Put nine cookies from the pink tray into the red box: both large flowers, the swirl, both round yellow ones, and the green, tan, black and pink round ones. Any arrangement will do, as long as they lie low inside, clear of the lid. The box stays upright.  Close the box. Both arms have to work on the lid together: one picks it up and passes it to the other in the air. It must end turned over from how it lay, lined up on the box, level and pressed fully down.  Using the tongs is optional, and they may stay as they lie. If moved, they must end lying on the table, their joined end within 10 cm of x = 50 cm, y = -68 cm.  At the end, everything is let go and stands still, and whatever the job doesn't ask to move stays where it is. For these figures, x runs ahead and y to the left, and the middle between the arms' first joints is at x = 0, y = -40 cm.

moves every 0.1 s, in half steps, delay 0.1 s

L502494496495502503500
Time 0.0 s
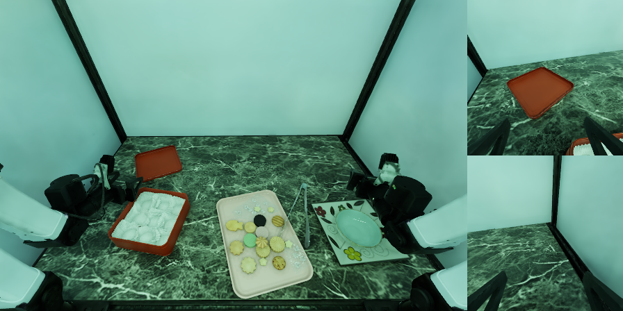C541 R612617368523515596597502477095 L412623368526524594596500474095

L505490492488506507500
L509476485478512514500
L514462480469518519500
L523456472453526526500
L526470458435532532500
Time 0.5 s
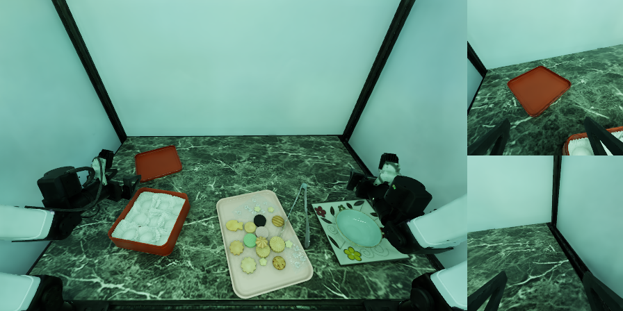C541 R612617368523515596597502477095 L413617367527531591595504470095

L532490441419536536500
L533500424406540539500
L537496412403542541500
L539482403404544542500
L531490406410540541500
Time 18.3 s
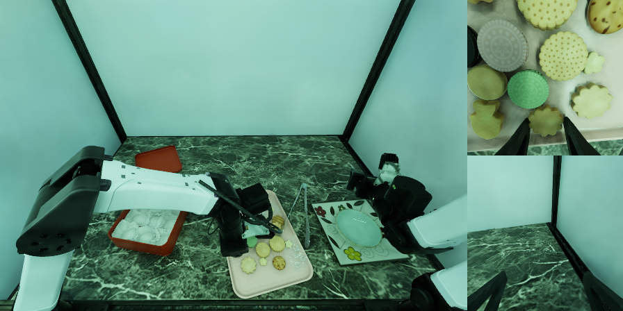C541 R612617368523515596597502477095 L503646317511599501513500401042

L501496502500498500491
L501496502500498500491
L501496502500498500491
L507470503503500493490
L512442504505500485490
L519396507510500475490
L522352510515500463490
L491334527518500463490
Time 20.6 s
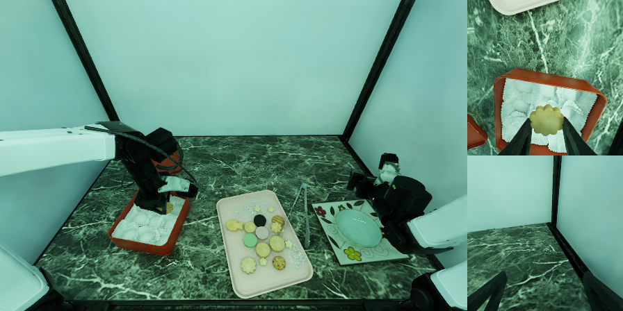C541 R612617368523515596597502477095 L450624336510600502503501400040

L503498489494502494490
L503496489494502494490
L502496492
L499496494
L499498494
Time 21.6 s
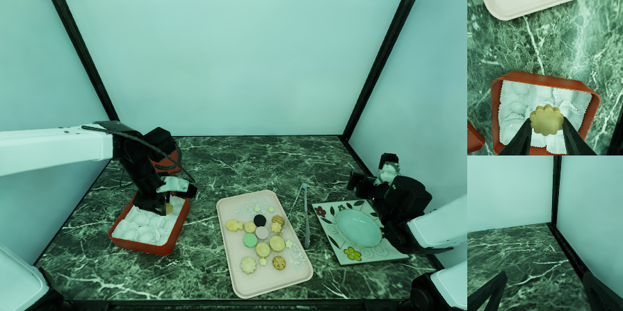C541 R612617368523515596597502477095 L451623335513599499501499400040

hold
L498516501
L498532501
L499554503503500501490
L504566510
L508570516508498498490
L512570523508498498490
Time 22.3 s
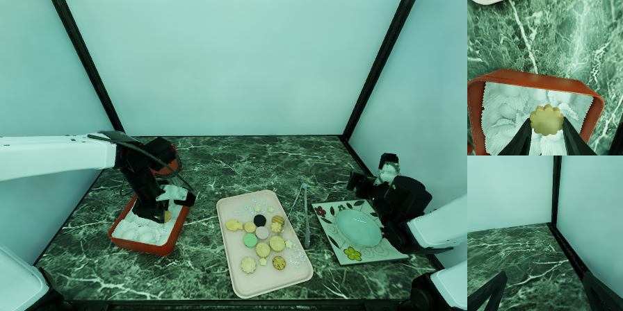C541 R612617368523515596597502477095 L449631332511599497501497400040

L511560526509498499490
L510552524507498500490
L509532523507498500490
L508520521507498500490
L506514517506498501490
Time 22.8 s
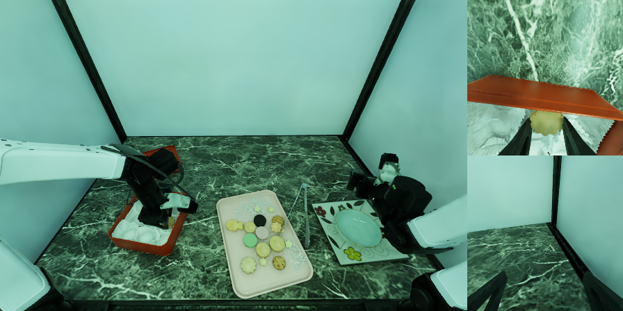C541 R612617368523515596597502477095 L450639333512599498502498400040

L504514514
L502514511
L502514511
L501512509
L500506507
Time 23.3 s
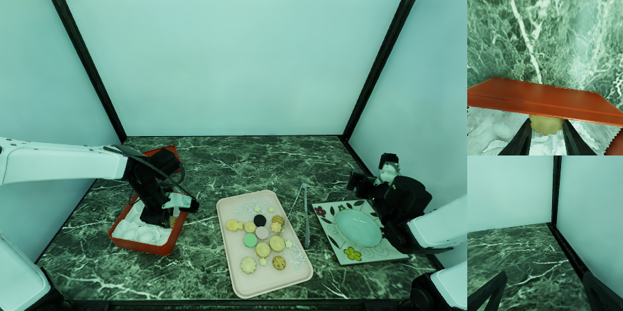C541 R612617368523515596597502477095 L450640334512599499502499400040

L500502504
hold
hold
hold
hold
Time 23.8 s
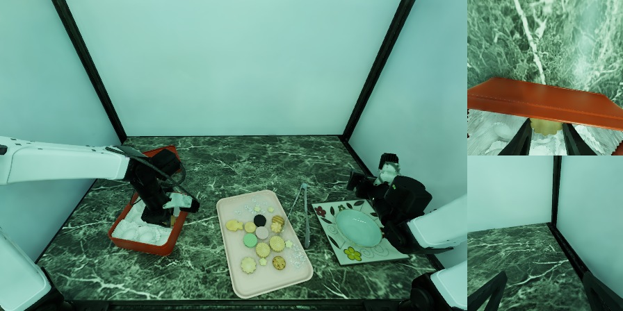C541 R612617368523515596597502477095 L450641335511599500502500400040

L499500498499500498514
L499500498499500498509
L501500497499500498507
hold
hold
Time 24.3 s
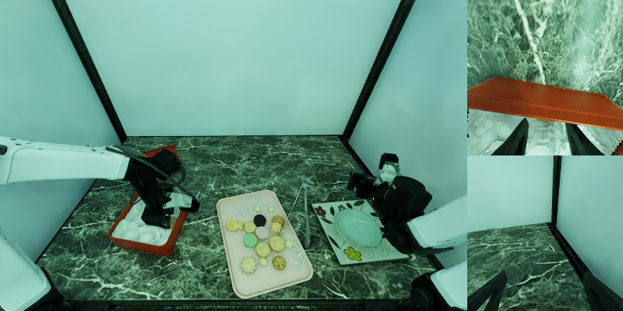C541 R612617368523515596597502477095 L450641335511599500502500400049

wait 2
L503486501
L504472502
L505442504
L507412507
L540384504503498498500
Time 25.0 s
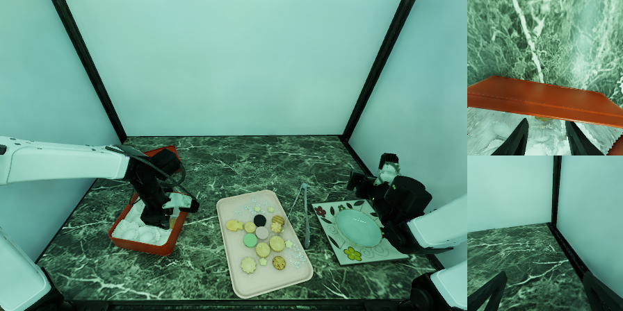C541 R612617368523515596597502477095 L450639335510599499502499400049

L567370494505494497500
L612396472504486495500
L643430450501482497500
L654472434499474498500
L655502428496470500500
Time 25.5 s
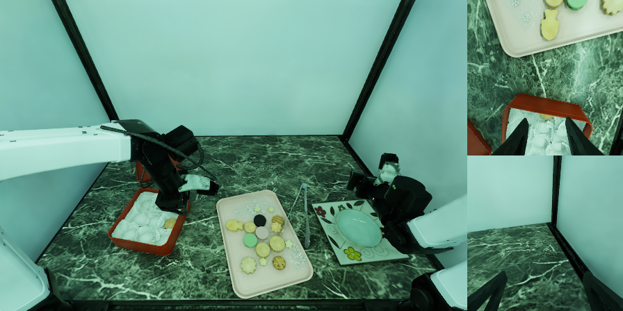C541 R612617368523515596597502477095 L470620333517599504504504400049

L647514422497466499500
L648512421501464494500
L641516416502466492500
L635524415504468491500
L605540431502472496500
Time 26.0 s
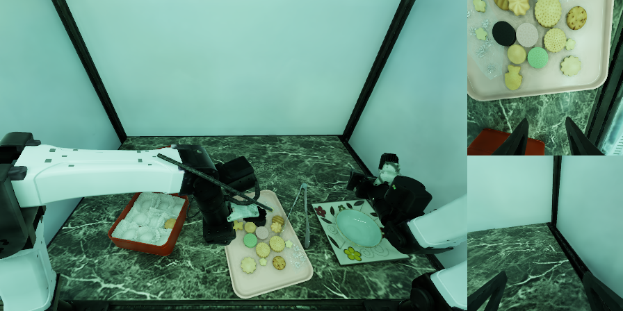C541 R612617368523515596597502477095 L498626314515599502515500401049

L578550447501474502500
L546546479502480503500
L527538498503486505500
L518516510506490501500
L517498513508494498500
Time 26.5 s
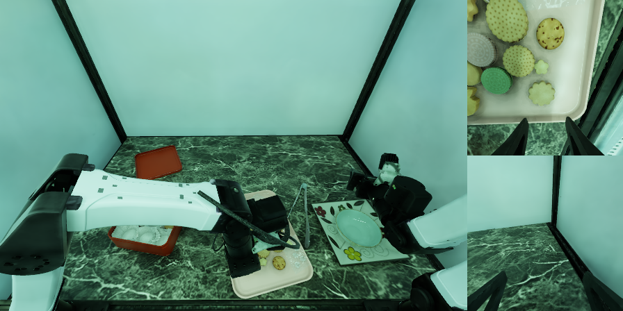C541 R612617368523515596597502477095 L507637303509600500524498403049

L517488513509496495500
L518486515507498493500
L517486513507498493500
L517486513506498494500
L515486509507498496500
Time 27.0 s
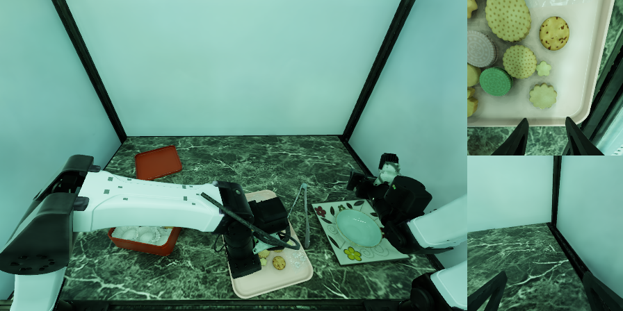C541 R612617368523515596597502477095 L507638303509600501526499403049

L512488509
L505498504
L498504501
L496506498
L496506498
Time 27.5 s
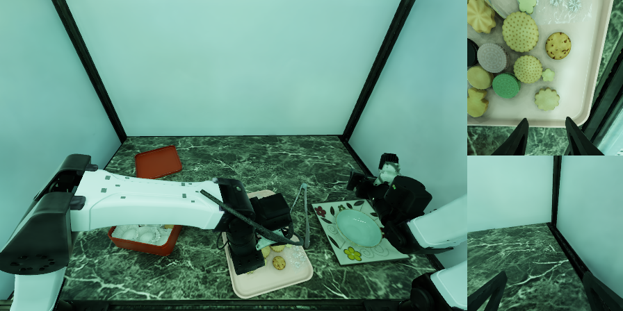C541 R612617368523515596597502477095 L510636305512599504527501404049

L496504498
L496504498
L496504498
L498502497
L498502497
L496502498
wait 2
L501516497498502501508
L503528498498502501508
L506536499498502501506
L507538500
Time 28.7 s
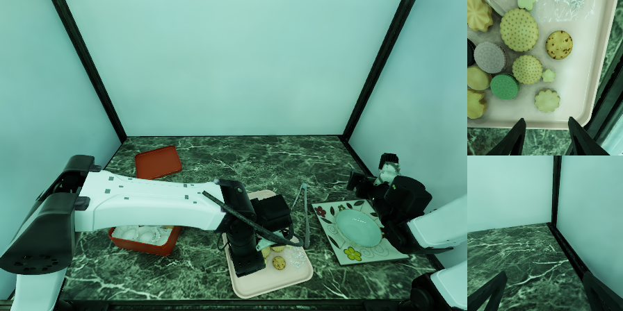C541 R612617368523515596597502477095 L510638305511599504527501404056

L507532500
L504526500
L504524500
L502524499
L502526499
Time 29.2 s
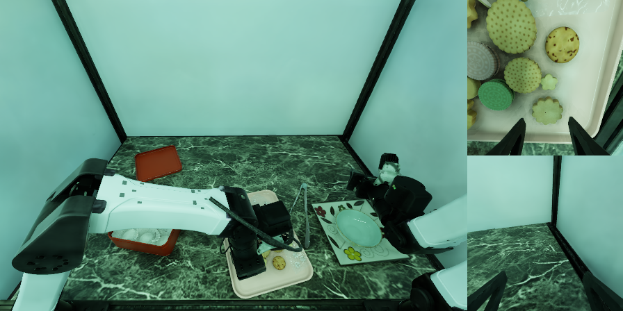C541 R612617368523515596597502477095 L510643305510599504527501404056

L502522499
L502516499
L502510499
L502508499
L499508498
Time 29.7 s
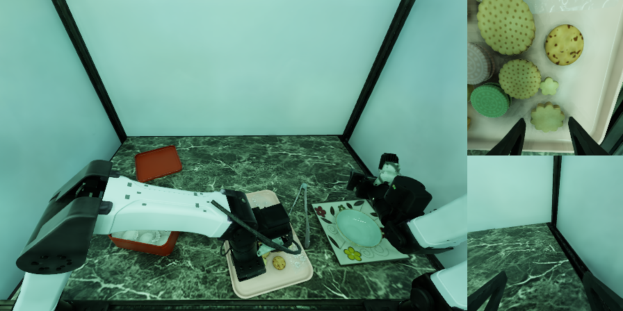C541 R612617368523515596597502477095 L510645306510599504527501404056

L499508498
L499506498
hold
hold
hold
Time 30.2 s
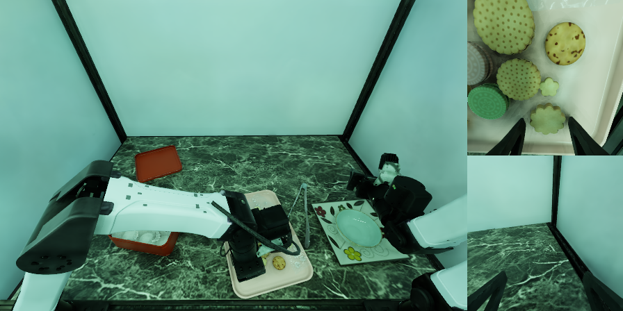C541 R612617368523515596597502477095 L510646305511599504527501404056

hold
hold
L499502498500502500474
L499500498500500500474
L499500498500500500482
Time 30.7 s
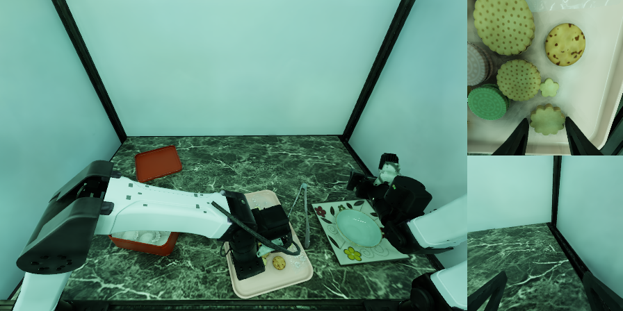C541 R612617368523515596597502477095 L510646305511599504527501404044

L499500498500500500491
L499500498500500500491
L499500498500500500491
L506472501500500493490
L511444503503500486490
L517396504506500475490
L522350505510500463490
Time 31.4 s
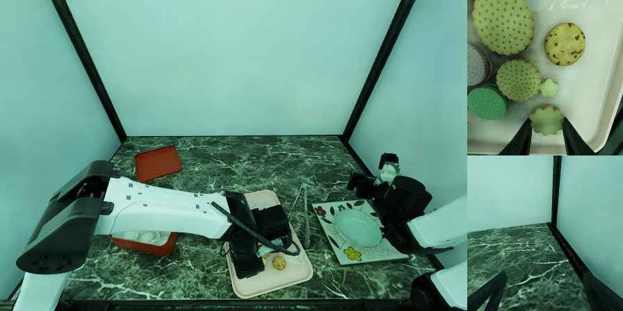C541 R612617368523515596597502477095 L510646305511599504527501404040

L500324538514504461490
L469324568516508465490
L420372603516512481490
L380422630514514501490
L352462630513518513490
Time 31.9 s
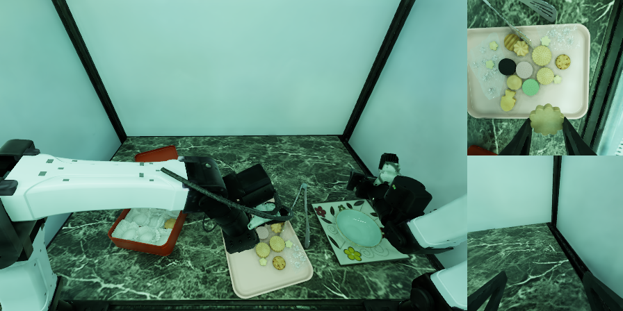C541 R612617368523515596597502477095 L508621315530595511524504403040

L344476617509522518490
L335480591506528517490
L333478579503530517490
L325480563502534515490
L322484550498534515490
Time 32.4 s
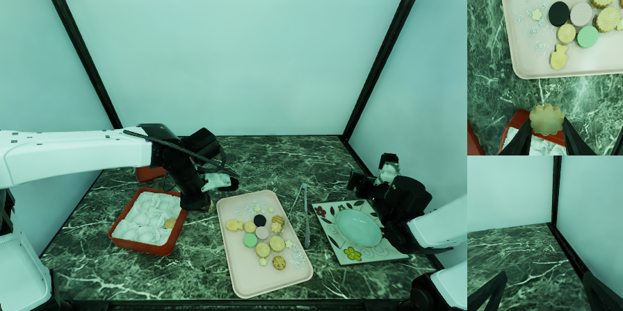C541 R612617368523515596597502477095 L477621338519597512517509402040

L317490530494536513490
L316492514490538511490
L324496493488538507490
L335496476488538503490
L366496465488536500490
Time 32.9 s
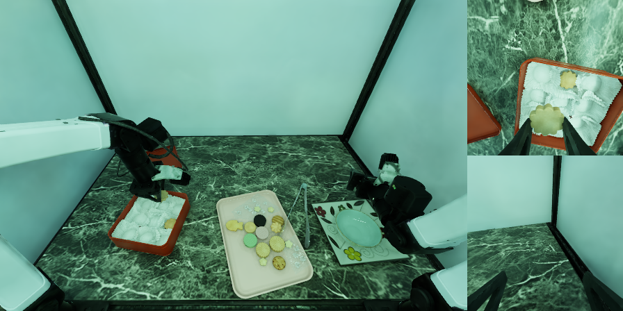C541 R612617368523515596597502477095 L441623346510599505503505400040

L391498459489532497490
L431500465492526495490
L461506470494520494490
L485500479496514493490
L496492486500508493490
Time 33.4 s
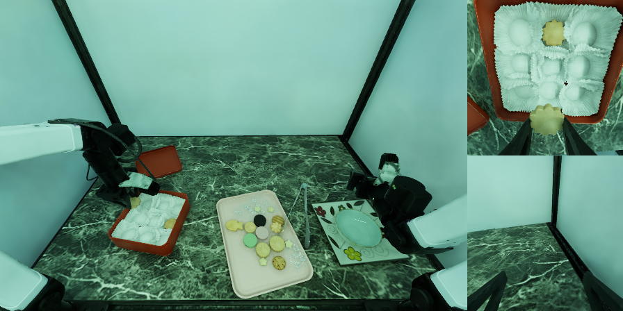C541 R612617368523515596597502477095 L423626341509600498489499401040

L499484494500504493490
L499484494501500494490
L497482495501498494490
L498482497501498494490
L498484497501498494490
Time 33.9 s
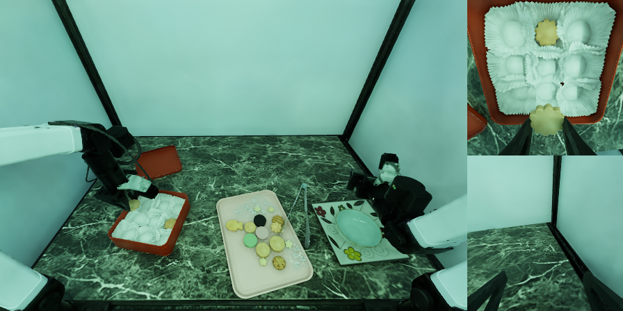C541 R612617368523515596597502477095 L423626340510599497485498401040

L500488496
L500494496
L501496497
hold
hold
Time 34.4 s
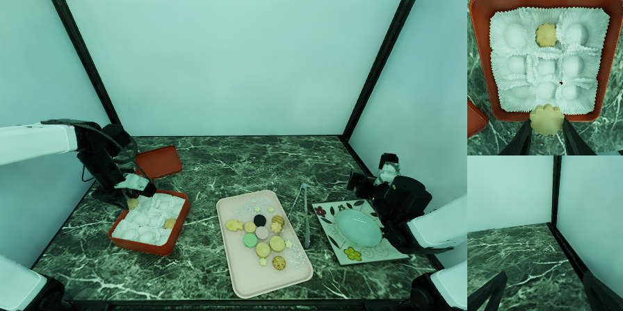C541 R612617368523515596597502477095 L423625340513599497486499401040

hold
L500498504
L500498504
L500498504
hold
hold
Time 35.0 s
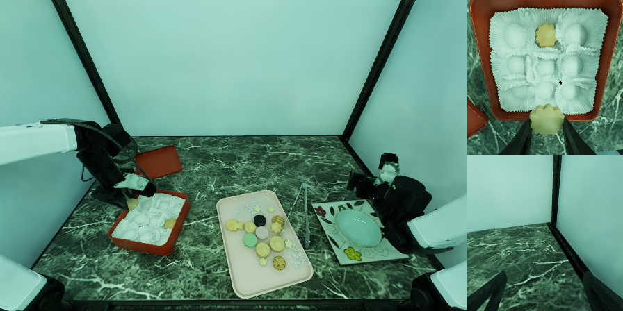C541 R612617368523515596597502477095 L423624340513599497486499401040

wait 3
L498516501
L498530501
L498552501501498502490
L496574498
L496584498
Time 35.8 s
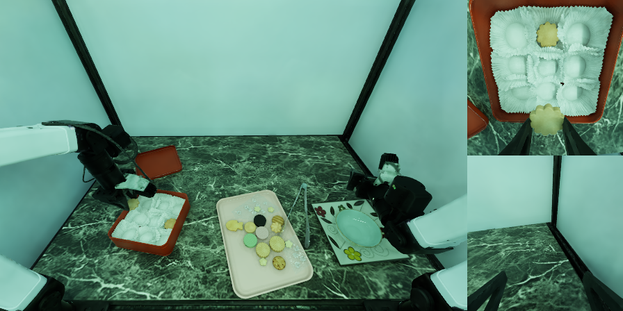C541 R612617368523515596597502477095 L423627340513599498486500401040

L495584503
L495572508
L495560508504498502490
L497542507
L497530502
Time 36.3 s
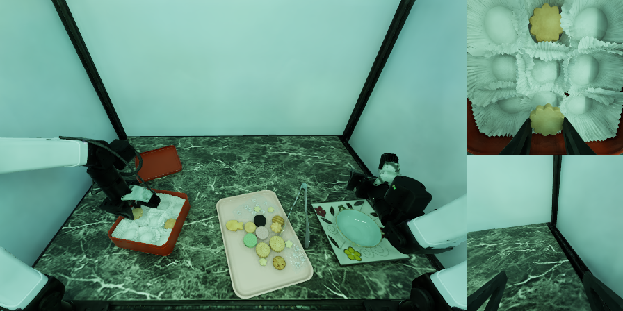C541 R612617368523515596597502477095 L422637340513599498486500401040

L497524499
L495522496
L495522491496498505490
L494522490496498505490
L494520490496498505490
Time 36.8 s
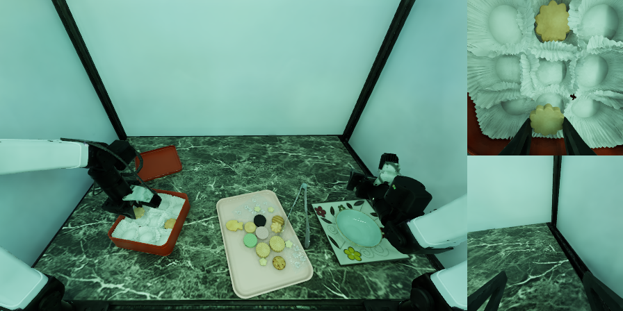C541 R612617368523515596597502477095 L423639341513599500486502401040

L496512493
L497504499
hold
hold
hold
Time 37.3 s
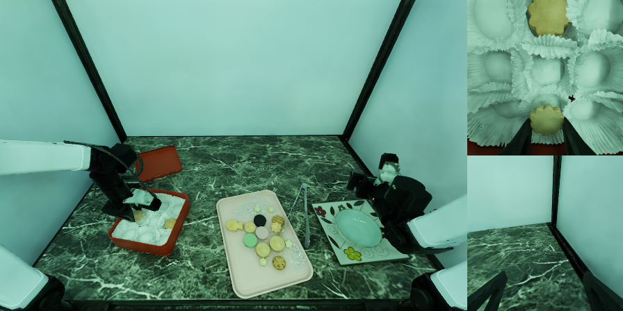C541 R612617368523515596597502477095 L422641340511599499487500401040

hold
L502500499499500498514
L502500499499500498509
L502500499499500498507
hold
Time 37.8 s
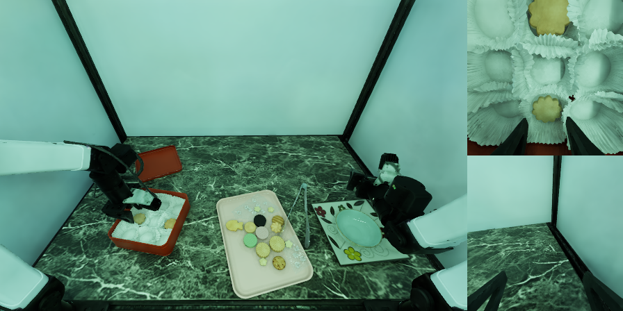C541 R612617368523515596597502477095 L422641340511599499487500401049

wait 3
L503488501
L504476502
L503448505
L504418510
L527390525503492501500
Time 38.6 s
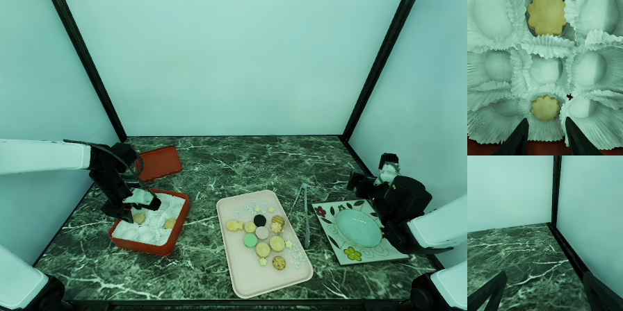C541 R612617368523515596597502477095 L422639340511599498487499401049

L550374532504484502500
L594388543505468504500
L626414545503458505500
L647454537500446507500
L654474533501438506500
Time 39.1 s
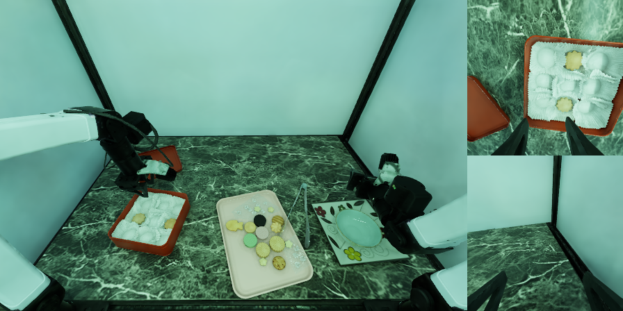C541 R612617368523515596597502477095 L438620350512599505497505400049

L657480523504434502500
L663480517509432499500
L665484505510434494500
L665490490512434493500
L662496473512436488500
